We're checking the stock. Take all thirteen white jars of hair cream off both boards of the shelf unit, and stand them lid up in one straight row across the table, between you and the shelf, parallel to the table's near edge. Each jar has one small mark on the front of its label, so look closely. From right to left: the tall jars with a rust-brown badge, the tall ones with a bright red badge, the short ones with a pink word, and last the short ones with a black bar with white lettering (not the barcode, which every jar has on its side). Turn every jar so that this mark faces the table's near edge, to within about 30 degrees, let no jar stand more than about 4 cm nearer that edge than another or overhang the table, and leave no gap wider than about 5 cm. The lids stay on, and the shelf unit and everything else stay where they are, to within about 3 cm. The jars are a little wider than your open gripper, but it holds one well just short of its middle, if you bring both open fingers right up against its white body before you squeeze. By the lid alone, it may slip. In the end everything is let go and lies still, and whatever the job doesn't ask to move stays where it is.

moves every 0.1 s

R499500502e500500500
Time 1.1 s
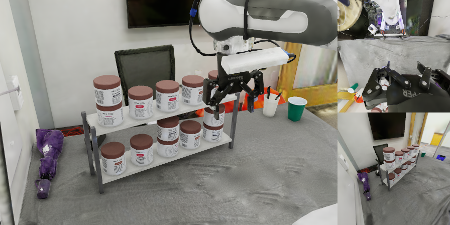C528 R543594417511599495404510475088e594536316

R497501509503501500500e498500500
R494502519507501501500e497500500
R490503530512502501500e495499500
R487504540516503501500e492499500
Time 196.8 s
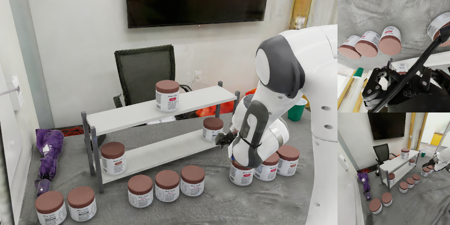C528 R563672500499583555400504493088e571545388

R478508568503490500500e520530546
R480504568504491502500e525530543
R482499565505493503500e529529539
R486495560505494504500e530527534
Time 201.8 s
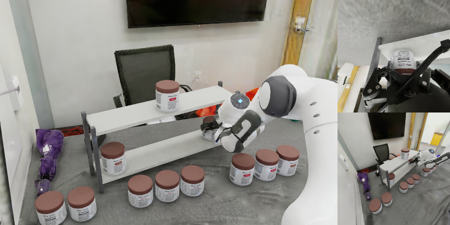C528 R553687551487576563402500480086e586581421

R506474474
R506474475
R505474478
R503474483
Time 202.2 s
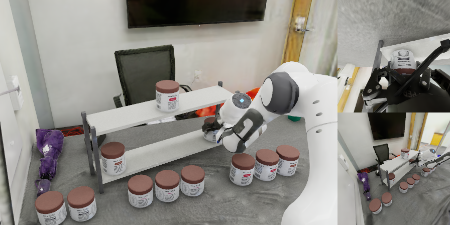C528 R554687547487577562402500480086e587579420

R501475487
R500476489
R501476490
R501478491
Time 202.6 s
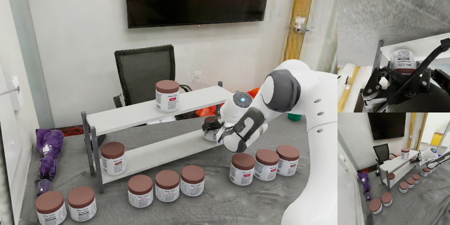C528 R554684546487577562402499480086e587576419

R502482492
R501489494
R500495496
R498500498
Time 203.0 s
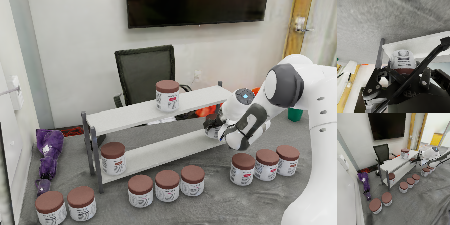C528 R555680544487577563402500479086e587572417

R498502500
R497502502
R498501503
R499501504
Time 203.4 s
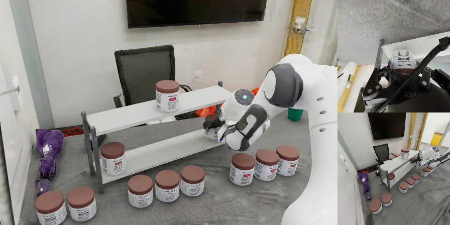C528 R555680543487577563402500480086e586572416

R500500504
R500500504
R500500504
R500500504
R500500504
R500501504
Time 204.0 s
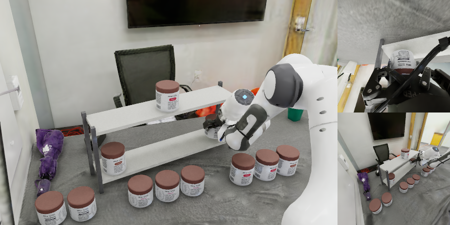C528 R555680544487577563402500480086e586572416

R500501503
R500502502
R500503502
R500503501
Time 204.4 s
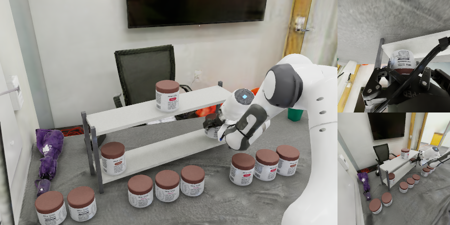C528 R555680544487576563402500480086e586572417

R500502501
hold
R504497486
R508494472
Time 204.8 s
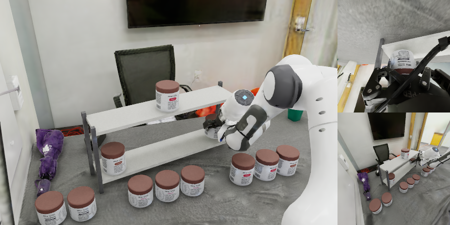C528 R555680544487576564402500480086e586572417

R511492458
R510489445
R507485437
R505481435497501499490
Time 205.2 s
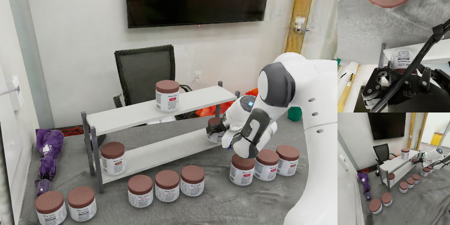C528 R557680534486575564402500478086e581567413

R496481435497501500490
R489481436497502500490
R485483438498502501490
R477486444498502501490
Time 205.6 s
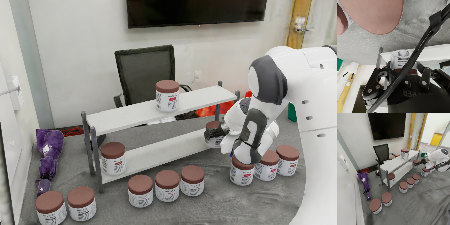C528 R552677521485576564403501477086e572559406

R472488449
R471490454
R470490457
R471490459
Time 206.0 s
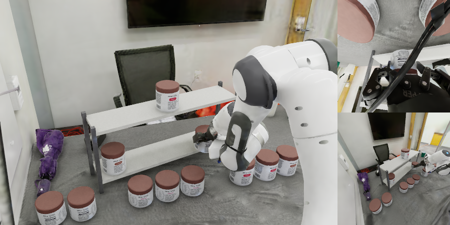C528 R539676511484576563403499478086e561556399

R472491461499500498490
R473491462
R475491463
R476492463499500498490
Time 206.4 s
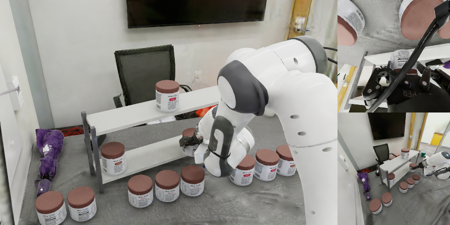C528 R526675503484576563403499477086e552554391

R476492463
R476493463
R477493464499500497490
R478495464498500497490
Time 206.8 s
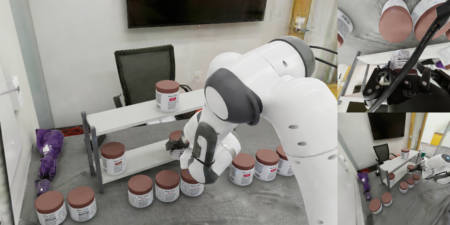C528 R512674495482575564403498475086e544554383

R478496465498500497490
R480497467498500497490
R480497468498500497490
R480498468498501496490
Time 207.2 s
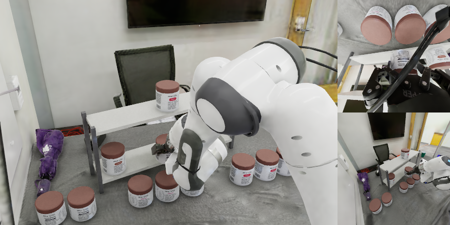C528 R500672486481575564404498473086e538553375

R480500469498501496490
R479501470498501496490
R479502471498501497490
R480502474498502497490
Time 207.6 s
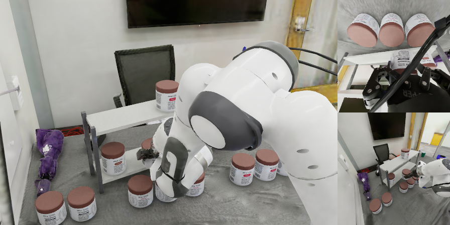C528 R487671477480575563404498471086e533553365

R480502476498502497490
R477502478498502497490
R476502480499503497490
R474502481499503498490
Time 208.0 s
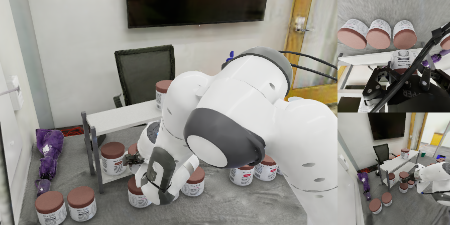C528 R476670468479576562405499470086e530554357

R474502481499503498490
R474502482499503498490
R475505482499503498490
R475508483499503498490
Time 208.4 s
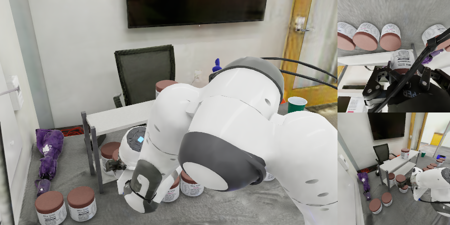C528 R463670460478576562405498469086e526557349

R475511484499503497490
R479521487499504497490
R482530490500504497490
R486536492500504498490
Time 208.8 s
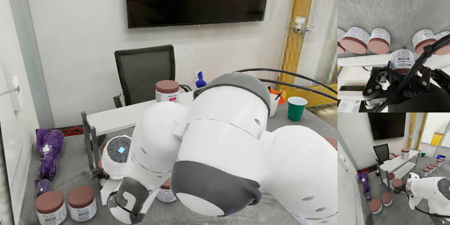C528 R452674453478576562405499468086e521563344

R494545497499504498490
R500551500499504498490
R504553504499503498490
R507552509499503499490
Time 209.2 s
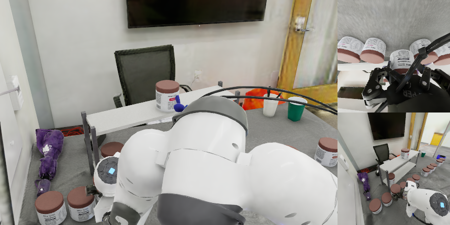C528 R449688449480576562405501468086e515573342

R508550512499503500490
R510541513499503501490
R510533512499503501490
R510523511499503501490
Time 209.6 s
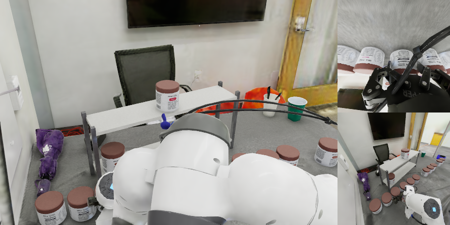C528 R449700450480576562405501468086e511581344

R509516510499503501490
R509509509499503501490
R510506508499503501490
R511504508499503500490
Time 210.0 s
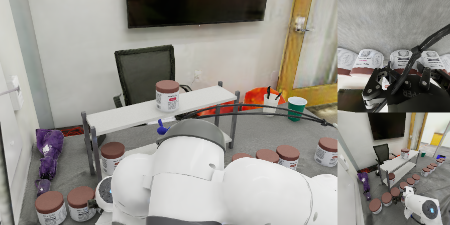C528 R448702451480576562405501468086e510584345

R512503508499503500490
R512503507499503500514
R512503507499503500500
R511503506
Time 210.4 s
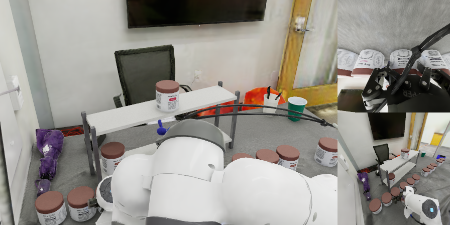C528 R449702452481576562404500471088e510584345

R510503504
R508504501
R506505499
R505505497
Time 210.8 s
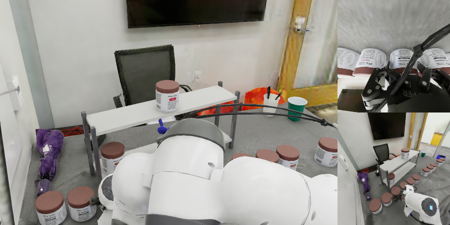C528 R450702453481576563404500471088e510584346

R504504496
R503502497
R502500497
R503496493
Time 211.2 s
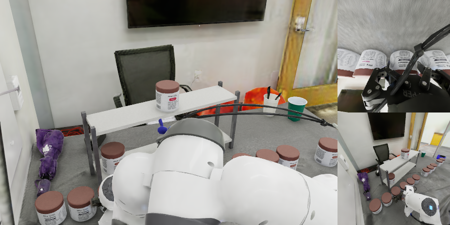C528 R451703453481576562404501471088e510584346

R505492489
R506483482
R508474477
R508461475
R509451475
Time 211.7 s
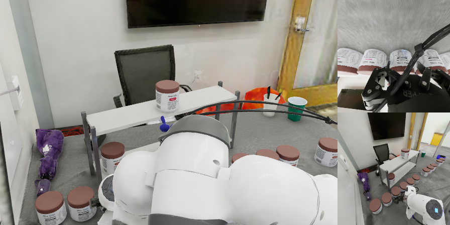C528 R451698449481576562405500470088e512580342

R511446476
R513445476
R514445475
R514446475
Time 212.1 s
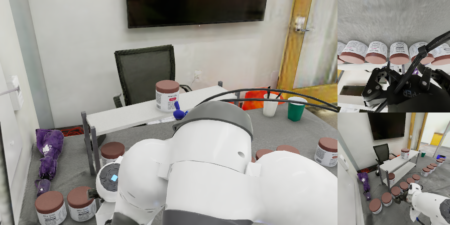C528 R452683444480575563405500470088e518570335

R513461480
R511477485
R509489491
R507493496
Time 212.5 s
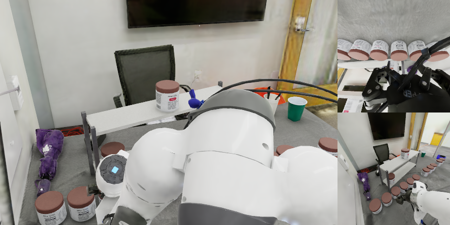C528 R454677440481576562405500470088e522564331

R504493498
R502492498
R501493497
R500495497
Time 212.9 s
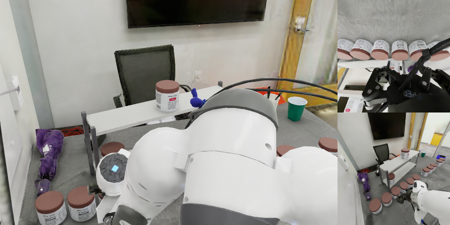C528 R455675440482576562404501471088e523563330

R500497497
hold
hold
hold
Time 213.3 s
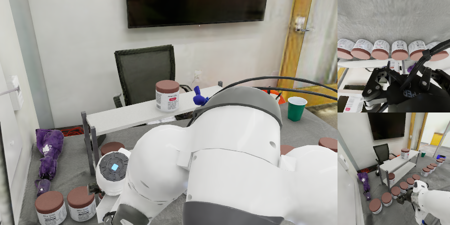C528 R455675439482577562405501470088e524562330

hold
hold
hold
R500502502499501501500e500499505
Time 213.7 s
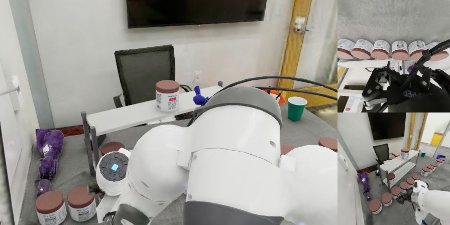C528 R455675439482577562404501470088e524562330

R504503505496502500500e502494513
R508505510493503499500e506488525
R512504515488504498500e511479541
R513500521485504498500e520471555
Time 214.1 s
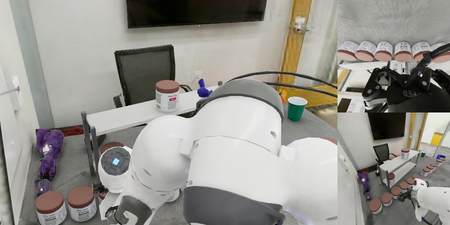C528 R460677442487580558403503474088e525559335

R512488527482504500500e530465565
R512472534482503501500e542460569
R514454541483502502500e554458567
R520436547486501503500e565458561
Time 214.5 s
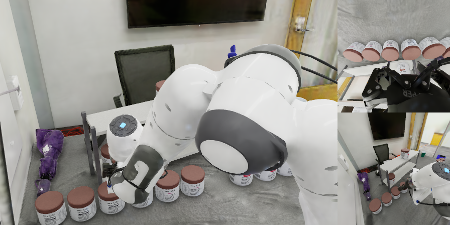C528 R466670453491589545402500480088e535549353

R528419553490500504500e574460550
R539406557494500504500e578463536
R550398557498500502500e578468522
R559396554502501501500e574474508
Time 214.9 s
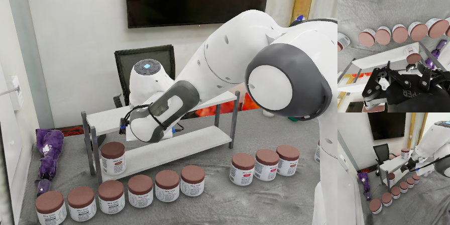C528 R480642473490590541401496484088e558538364

R564399548504501499500e565479497
R564408539506502498500e554485490
R558423530506502496500e541489486
R546442521505501496500e527494488
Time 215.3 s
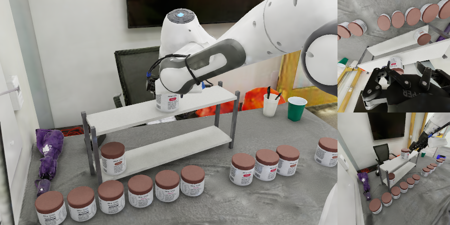C528 R502611487492587549401497489088e577533362

R528466512503500496500e513497493
R509488505501499497500e501500498
R497503502499498497500
R491510501498498497500
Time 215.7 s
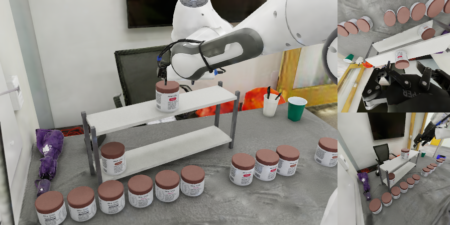C528 R509602488493586551401498490088e582531359

R490512502498498497500
R491511503499498498500
R492510504499498498500
R493510505
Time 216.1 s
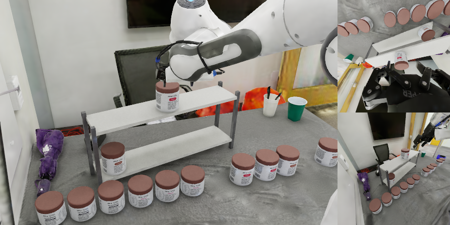C528 R508604488494586550401500489088e581532359

R494507505
R495503505
R495500504
R497498502
